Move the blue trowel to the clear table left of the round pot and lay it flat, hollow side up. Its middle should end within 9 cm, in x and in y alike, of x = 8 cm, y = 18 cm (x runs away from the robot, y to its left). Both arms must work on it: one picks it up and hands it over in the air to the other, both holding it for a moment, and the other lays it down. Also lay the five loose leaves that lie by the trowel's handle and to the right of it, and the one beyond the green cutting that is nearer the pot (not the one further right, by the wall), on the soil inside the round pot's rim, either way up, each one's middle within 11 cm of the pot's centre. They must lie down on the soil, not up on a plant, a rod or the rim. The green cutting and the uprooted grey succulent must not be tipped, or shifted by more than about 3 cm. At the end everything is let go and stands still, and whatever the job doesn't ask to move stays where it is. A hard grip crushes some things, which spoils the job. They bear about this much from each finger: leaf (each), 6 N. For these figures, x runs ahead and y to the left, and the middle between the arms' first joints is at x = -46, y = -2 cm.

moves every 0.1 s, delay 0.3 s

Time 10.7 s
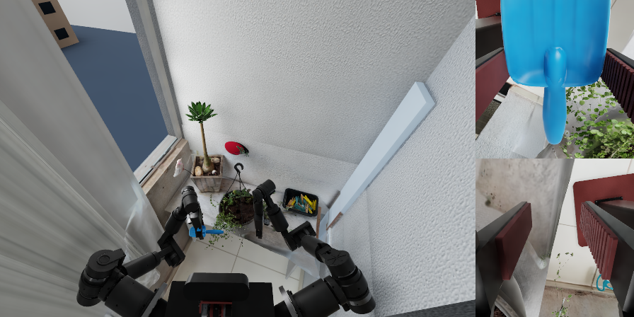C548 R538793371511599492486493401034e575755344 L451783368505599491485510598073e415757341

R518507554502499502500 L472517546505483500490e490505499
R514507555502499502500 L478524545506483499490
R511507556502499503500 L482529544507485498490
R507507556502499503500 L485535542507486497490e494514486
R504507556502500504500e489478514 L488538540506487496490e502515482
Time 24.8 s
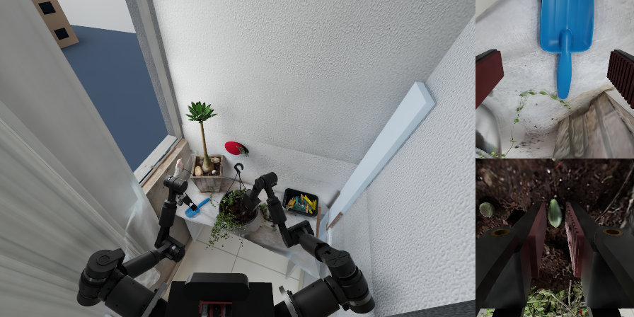C548 R514791402483598509564518425022e570752347 L430793415513597519430495572084e412760341

R541482499499480495500
R544491497498480495500
R543499496498480495500
R532503496499486496500
R522504497499493498500
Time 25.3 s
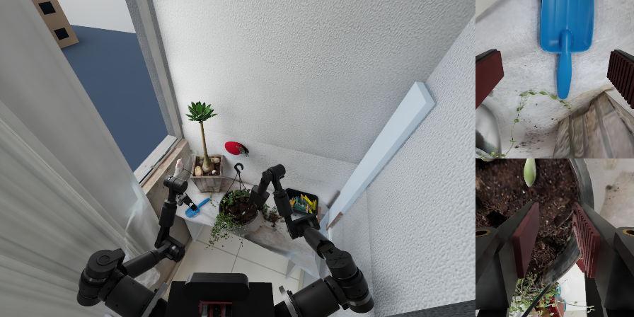C548 R528782400488599503584512447029e577746354 L430793415513597519430495572084e412760341

R510502498499497499500
R503500499
hold
hold
hold
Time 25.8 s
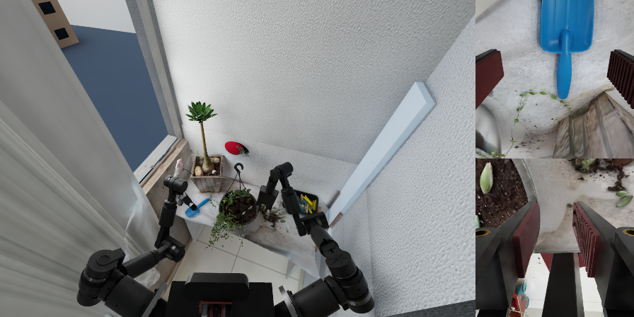C548 R540782399492600499593507463029e587746357 L430793415513597519430495572084e412760341

R501501500500499500500e501501499
R505504500500497500500e502504497
R509507499500495500500e503507495
R514510498500493499500e503510493
R518513497500492499500e504512491
R521515496499491499500e505514489
R526517494499489499500e505515487
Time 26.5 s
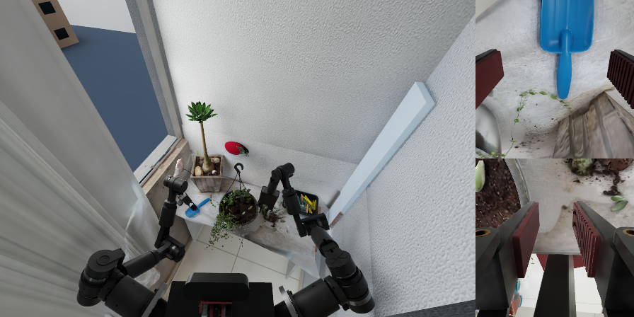C548 R543784399492600499595507469029e588748355 L430793415513597519430495572084e412760341

R529519492498489498500e506517485
R531520490498489498500e506517485
R532520489498489498500e507517483
R534520487497489498500e508517483
R534519485497489498500e507516483
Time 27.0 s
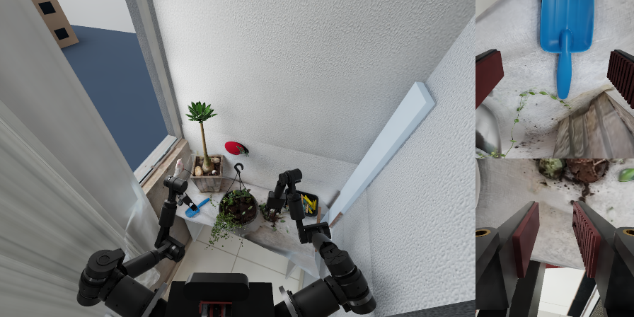C548 R556792396496600496599504491029e590755349 L430793415513597519430495572084e412760341

R534518484497490498500e507515482
R532517484497491498500e507513483
R529515484497493499500e506512485
R526513485497494499500e505510487
R521510487497495499500e505507489
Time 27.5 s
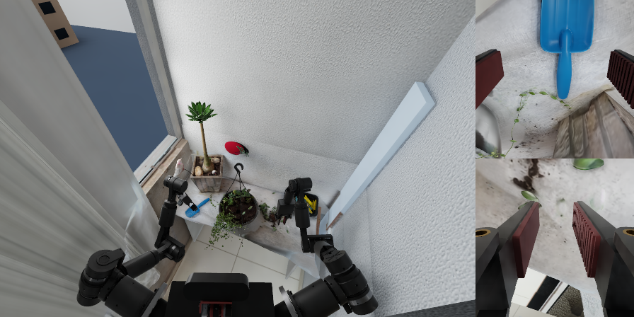C548 R573802388501600490599501514029e594763341 L430793415513597519430495572084e412760341

R515507490498496499500e504505492
R509504494e502503495
R504502497e500501498
hold
hold
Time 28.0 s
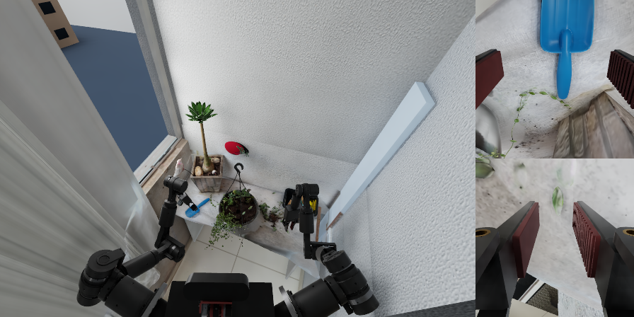C548 R584807382504599486597500524029e596767335 L430793415513597519430495572084e412760341

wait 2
R500506502499498500500
R499513503499497500500
R499517502
R500519500500498500500
R500515499
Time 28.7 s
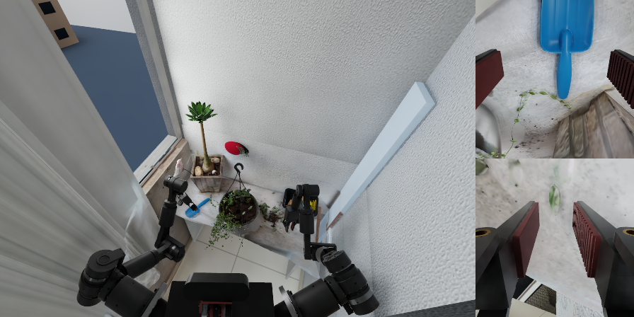C548 R584809382504599486597500525029e596768334 L430793415513597519430495572084e412760341

R500509499
R500504499
hold
hold
hold
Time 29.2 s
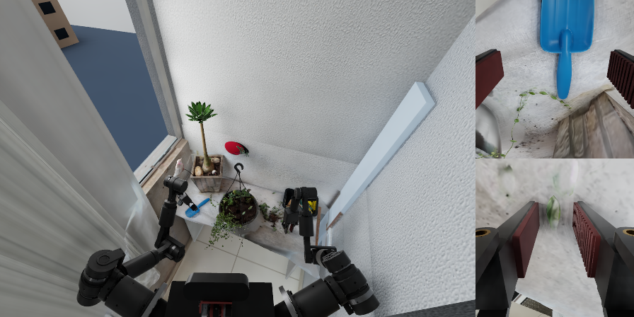C548 R584816382504599486596500527029e597770330 L430793415513597519430495572084e412760341

hold
R500500500500500500482
R500500500500500500482
R500500501500500500489
hold
hold
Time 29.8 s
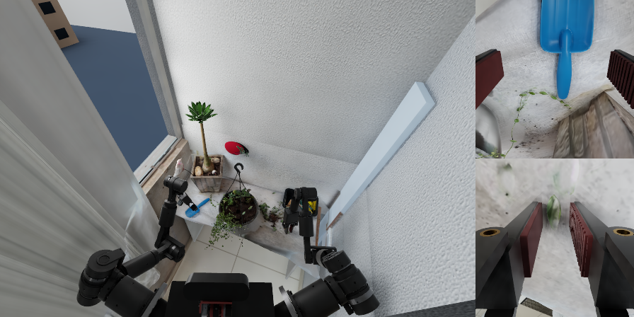C548 R584816382504599486596500527017e597770330 L430793415513597519430495572084e412760341

hold
R498494501
R496487502500501500500
R486479506501506500500
R476473510501509501500
R464470513502512502500
